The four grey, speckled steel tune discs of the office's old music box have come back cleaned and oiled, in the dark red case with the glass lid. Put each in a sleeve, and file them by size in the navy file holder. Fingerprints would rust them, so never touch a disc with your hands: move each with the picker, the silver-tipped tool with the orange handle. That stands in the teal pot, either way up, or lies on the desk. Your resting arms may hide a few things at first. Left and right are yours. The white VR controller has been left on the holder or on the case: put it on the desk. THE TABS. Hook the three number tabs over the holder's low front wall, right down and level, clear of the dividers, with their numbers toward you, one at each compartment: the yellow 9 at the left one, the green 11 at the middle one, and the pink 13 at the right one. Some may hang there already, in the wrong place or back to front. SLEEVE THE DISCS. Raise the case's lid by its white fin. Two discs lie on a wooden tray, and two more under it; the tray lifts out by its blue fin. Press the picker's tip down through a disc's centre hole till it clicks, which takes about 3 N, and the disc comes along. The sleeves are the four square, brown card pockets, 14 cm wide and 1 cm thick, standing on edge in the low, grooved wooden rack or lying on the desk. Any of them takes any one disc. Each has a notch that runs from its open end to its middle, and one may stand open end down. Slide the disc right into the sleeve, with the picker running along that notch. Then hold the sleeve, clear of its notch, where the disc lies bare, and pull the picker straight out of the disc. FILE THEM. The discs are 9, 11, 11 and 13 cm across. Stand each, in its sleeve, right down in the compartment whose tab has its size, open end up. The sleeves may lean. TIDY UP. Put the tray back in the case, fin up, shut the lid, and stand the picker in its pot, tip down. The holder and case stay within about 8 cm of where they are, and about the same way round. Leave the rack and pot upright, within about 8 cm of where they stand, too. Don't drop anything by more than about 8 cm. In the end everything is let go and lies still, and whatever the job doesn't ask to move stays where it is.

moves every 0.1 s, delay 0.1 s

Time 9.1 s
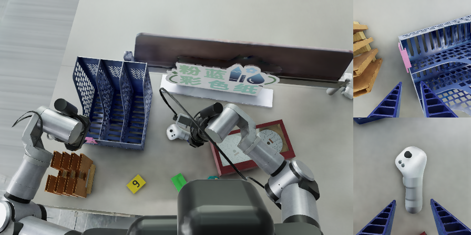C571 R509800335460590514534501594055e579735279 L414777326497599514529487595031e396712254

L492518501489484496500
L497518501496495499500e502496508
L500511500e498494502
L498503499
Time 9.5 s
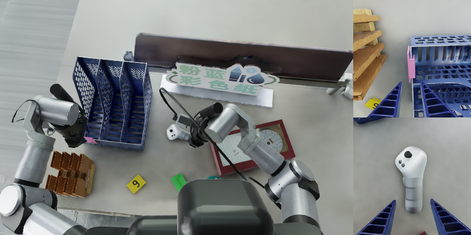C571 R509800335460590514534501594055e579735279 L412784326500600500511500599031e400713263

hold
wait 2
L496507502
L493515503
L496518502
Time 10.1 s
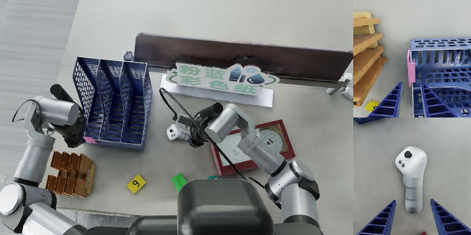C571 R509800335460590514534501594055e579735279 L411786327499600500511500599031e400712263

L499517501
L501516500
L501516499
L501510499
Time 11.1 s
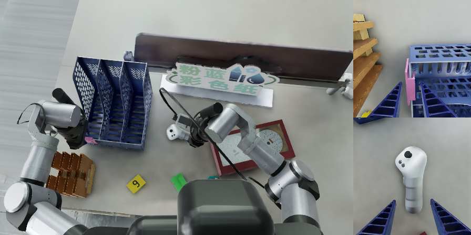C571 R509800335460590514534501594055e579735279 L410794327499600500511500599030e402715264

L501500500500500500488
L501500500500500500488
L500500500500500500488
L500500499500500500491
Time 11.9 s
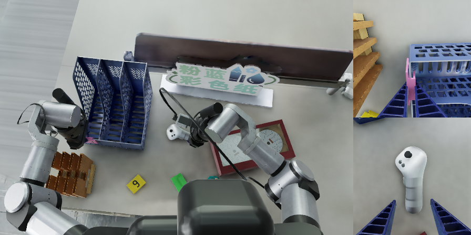C571 R509800335460590514534501594055e579735279 L410794327500600500511500599012e402716264

L499495500
L500490500
L503482500
L507477500
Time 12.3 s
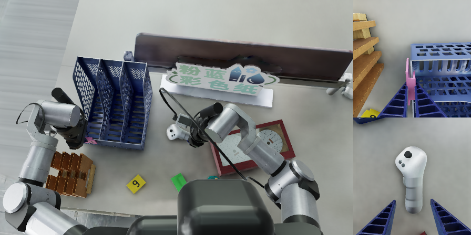C571 R509800335460590514534501594055e579735279 L410792326500600499511501599012e402715263

L519484500
L530494499
L536499497
L536500495e501499503
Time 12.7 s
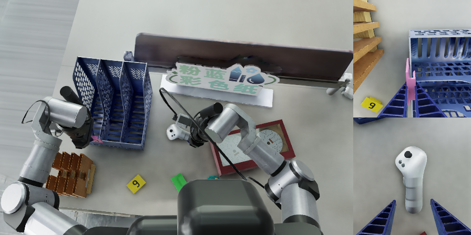C571 R509800335460590514534501594055e579735279 L419787326500600500510500600012e401714263

L536500495e502498505
L534499497
L535499497
L536499496
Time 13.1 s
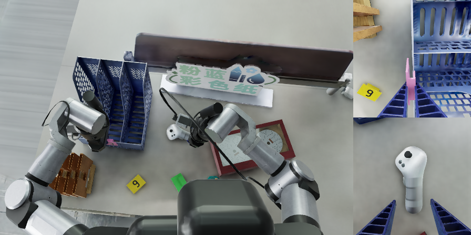C571 R509800335460590514534501594055e579735279 L433787323500600500510500600012e403715265

L535499496
L535499497e507498512
L528499498e505494511
L520498499
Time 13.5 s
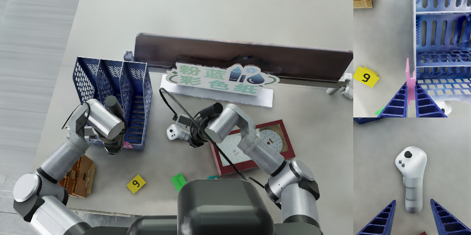C571 R509800335460590514534501594055e579735279 L447787321500600500510500600012e406717269

L510499499
L505499500
hold
hold
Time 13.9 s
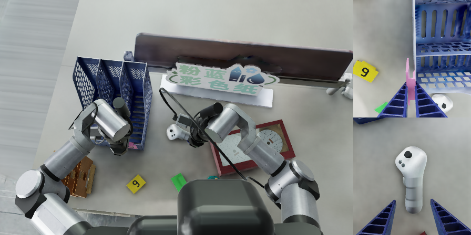C571 R509800335460590514534501594055e579735279 L450787320500600500511500599012e408716270

L502500502
L503501504
L504504506
L504506507500500499500
L503508505e500495503
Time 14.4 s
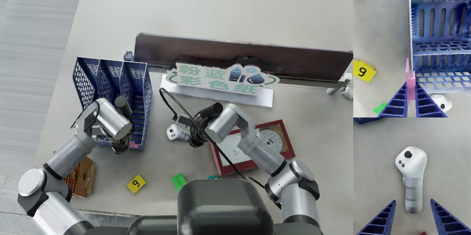C571 R509800335460590514534501594055e579735279 L452788322500600500511500599012e409717271

L501509502e498495502
L498510501
L499510500
L500509500
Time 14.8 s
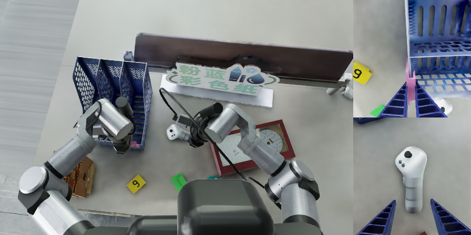C571 R509800335460590514534501594055e579735279 L452792323501600500511500599012e409716272

L500507500
L500503500
hold
hold
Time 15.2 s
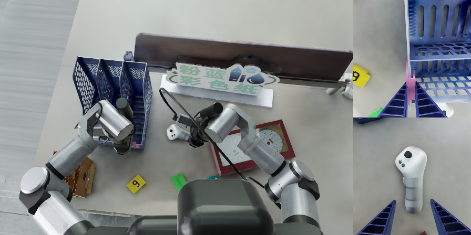C571 R509800335460590514534501594055e579735279 L452794323501600500511500599012e409717272

hold
L500501500500500500517
L500501500500500500517
L501500500501500500511
hold
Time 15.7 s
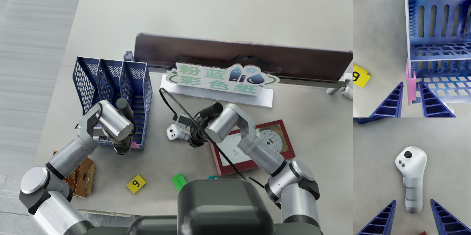C571 R509800335460590514534501594055e579735279 L452794323501600500511500599027e409717272

hold
hold
hold
R498493490500496497500 L499480501
R496486480500491494500 L499460501
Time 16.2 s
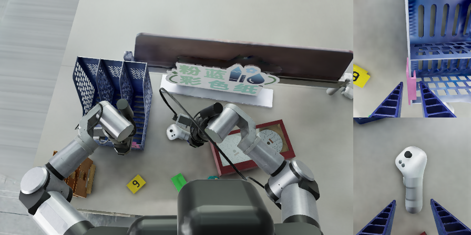C571 R509800334461591513533501594055e579735280 L452793322501600500510500599028e409717272

R492480465501482490500 L500469503
R492478453502475486500 L501490502
R491486450503470485500
R491495453503469485500 Le498492503
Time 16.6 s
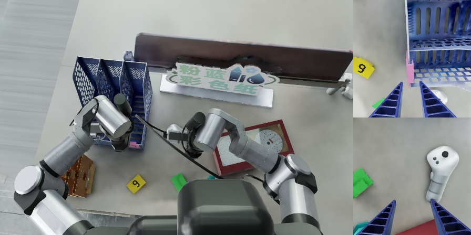C571 R506793319474596505506497600055e576732283 L452784323501600501510499599028e408713273

R494502451503469485500 Le498490503
R494503450503469486500e477484513
R496509452502473488500e479484512
R498513458502476490500
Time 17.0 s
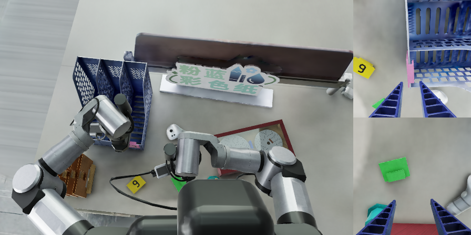C571 R502794298493600500463497593055e567728287 L452784323501600501510499599028e407711273

R499516475500487495500
R500517493500496498500
R502511501e500492506
R501504499e500490507 Le499494502
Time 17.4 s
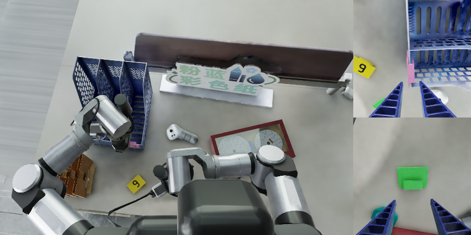C571 R501800290500600500448500585055e562727288 L452784323501600501511499599028e407711273

R501500504 Le499494502
hold
hold
hold
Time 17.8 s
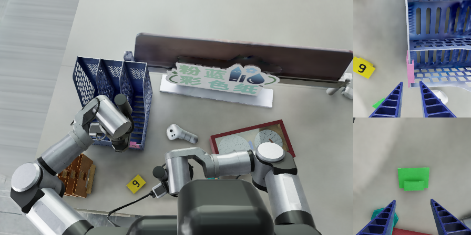C571 R502800290500600500448500585055e562726289 L452784323501600501511499599028e407709273

hold
R499505500
R499510501
R499515500500501500500
R500517500e498496503
R501516499e498494504
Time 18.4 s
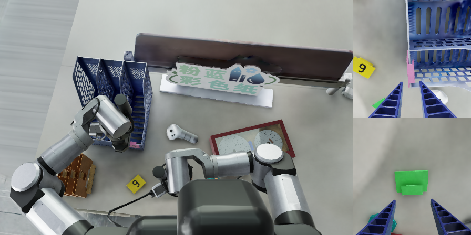C571 R501804290500600500449500586055e562726289 L452784323501600501511499599028e407709274

R503513502
R502513501
R500514499
R500511499
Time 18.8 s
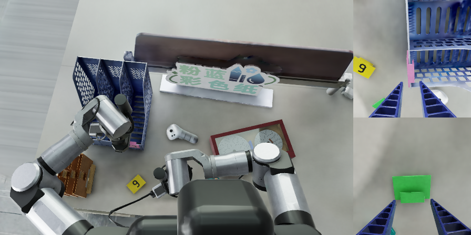C571 R501810290500600500449500586055e561726289 L452784323501600501511499599028e407709274

R501509499
R501505500
R501502499
hold
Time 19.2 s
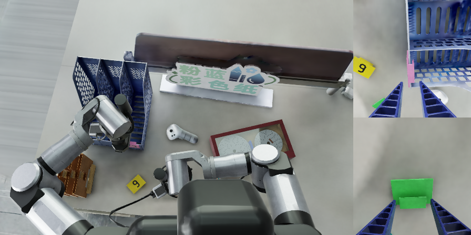C571 R501812290500600500449500586055e561727288 L452784323501600501511499599028e407709274

hold
R500501499500499500494
R500501499500499500494
R500500499500500500488
R500500499500500500488
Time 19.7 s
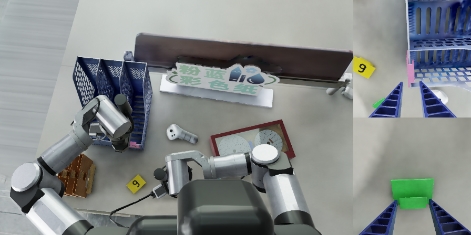C571 R501813290500600500449500586048e561727288 L452784323501600501511499599028e407709274

R500500500500500500488
R500500500500500500488
R500500500500500500488
R500500500500500500494
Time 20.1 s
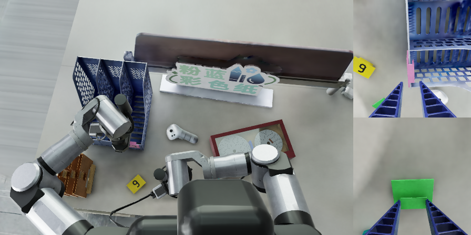C571 R501813290500600500449500586039e561727288 L452784323501600501511499599028e406709273

R500492500500500500494 L506496497502505497505
R500484500500500500494 L512492494504511493505
R504470497499506502504 L521487489507519489500
R509461493498513504500 L527483486510524486500
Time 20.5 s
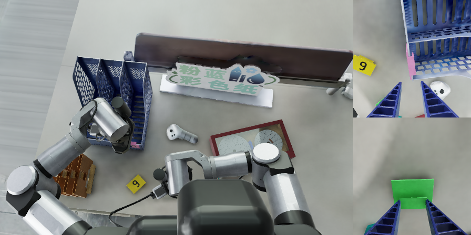C571 R502808289500600500450500587040e562726289 L456782321508600504522494597032e404708270

R516463488496523506500 L530481485513526486500
R522469483493532508500e542494502 L529481485515525487500
R522475486491535507500e543494499 L530481484516524487500
R517476493491534507500 L530481484517524488500
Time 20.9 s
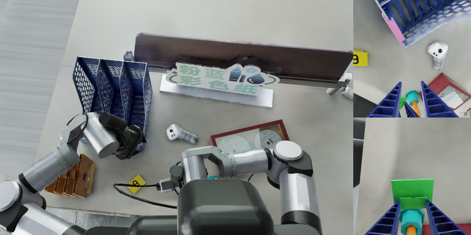C571 R509795284491599494486505599040e575723290 L468774315532593515552469579032e396705261

R511479500490534506500 L529482484519523489500
R509481505490535505500 L529481484520522489500
R504483511489535504500 L530488487519519491500
R502485514487534504500e522495494 L531494491518516492500e501517485
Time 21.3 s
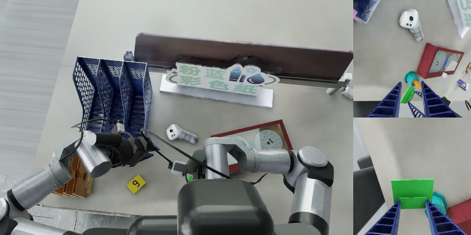C571 R514787283478597487535520591040e588723286 L480766309554580525566441546032e392704251

R499487519486535503500e517495496 L523503496510509495500e505522494
R498488522486535502500 L513509501502502499500
R493490523484534502500 L505507503
R492491525483534502500 L502502501
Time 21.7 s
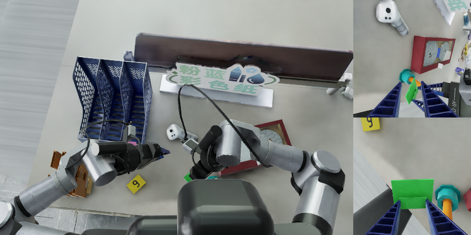C571 R513781290466592481572538557039e594723284 L488767307562574528567432531032e393710248

R488492525482533501500
R486493524481532501500
R484493524480532501500
R484494524479531500500
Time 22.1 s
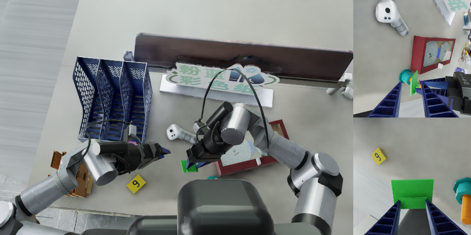C571 R508778299454585476587549506039e592724283 L488767308561574528567432531032e393710249

R481494521478530500500
R480494520477530500500
R479494516475528499500
R478494514474527499500
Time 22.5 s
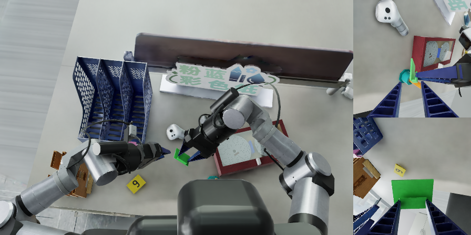C571 R501776306442576472578542453039e587727284 L488767308561574528567432531032e393711249

R481495510480521500500
R487496507485515500500e490508497
R493498503492508500500
R498499502498503500500
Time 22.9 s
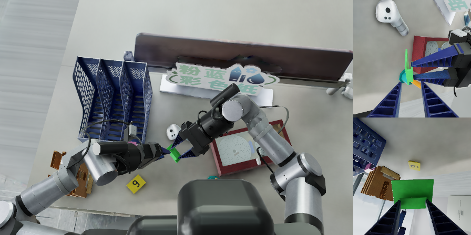C571 R494775310434568469561525425039e582729284 L488767308561574528567433531032e393711249

hold
R500499502
R501499502
R501499502
hold
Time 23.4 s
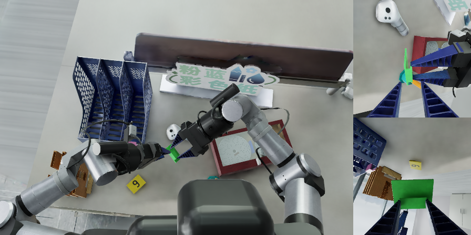C571 R494775310434568469560525424039e582729284 L488767308561574528567433531032e393711249

hold
hold
L505508501500500499500
L509515502500500498500
L511515502
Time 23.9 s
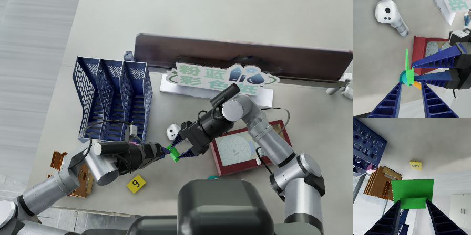C571 R494775310433568469560525424039e582729284 L490770308562573528567432531032e394713249

L510512504
L510511505
L510511505
L506506503
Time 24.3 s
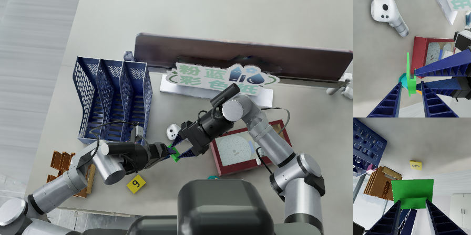C571 R494774310433568469560525424039e582729284 L494775309563573528566431531032e397718251

L502501501
hold
hold
L500500500500500500494
L500500500500500500494
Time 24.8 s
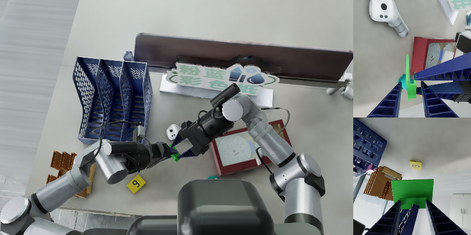C571 R494774310433568469560525424039e582729284 L495776310563573528566431531031e399720251

L500500500500500500488
L500500500500500500488
L500500500500500500488
L500500500500500500490
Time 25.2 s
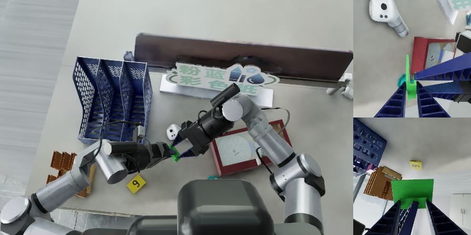C571 R494774310433568469560525424039e582729284 L495776310563573528566431531016e399720251

L500500500500500500492
L500500500500500500493
L500500500500500500495
R500500500500500500519 L500500500500500500495
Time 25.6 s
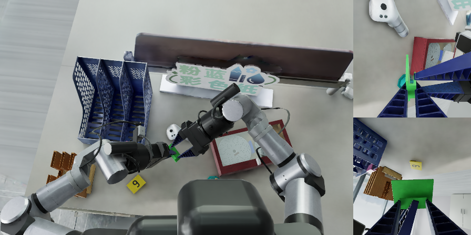C571 R494774310433568469560525424039e582729284 L495776310563573528566431531012e399720251

R500500500500500500519 L500500500500500500504
R500500500500500500512
hold
hold
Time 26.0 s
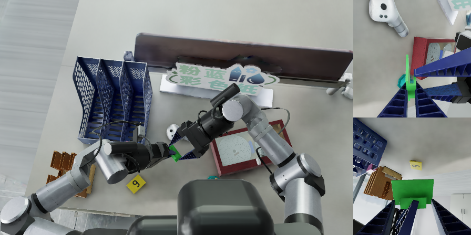C571 R494774310433568469560525424057e583729284 L495776310563573528566431531012e398719252

hold
R507492504 L488497502494497502500
R514485507 L477494504487493503500
R518482510 L456490510481487505500
R518482509 L443490510475483507500
R511489506 L435494511477481508500
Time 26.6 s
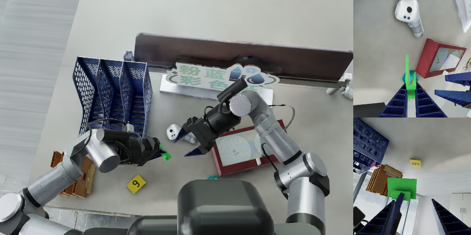C571 R500769313433568469560525424057e585727285 L482774310555582517564446555012e396713254

R503497502 L435498509480480507500
L434505506482479507500
L436507506484478506500
L437512507484476506500
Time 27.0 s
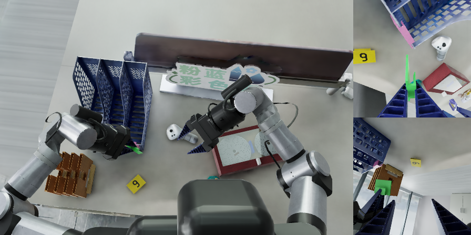C571 R502767314433568470560525424057e587725285 L456774314542590505548473583012e394704256

L437516509484474505500e502503504
L452522514485476504500e509513514
L468527519487479503500
L487522514493489501500
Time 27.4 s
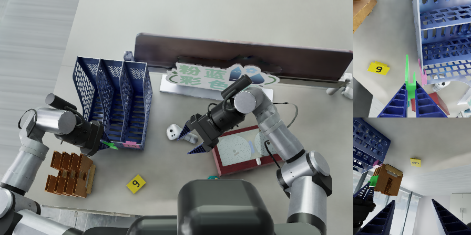C571 R502767314433568470560525424057e586725285 L434782319534594498517496598012e395705258

L496516507498496500500
L500508502
L500502501
hold
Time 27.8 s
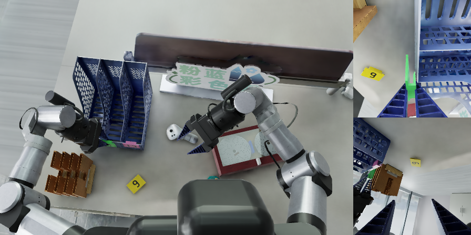C571 R502767314433568469560525424057e586725285 L432787322534594496510500599012e398709262

hold
L500501503
L500502506
L500504508
L500506509
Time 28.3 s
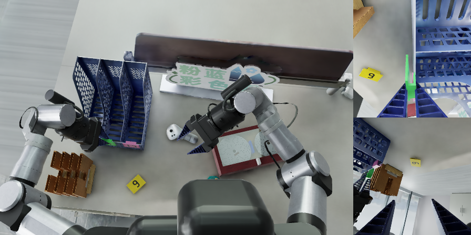C571 R502767314433568469560525424057e586725285 L432788323534594497510500599012e399709263

L500508506
L500510502
L500511500
L501512500
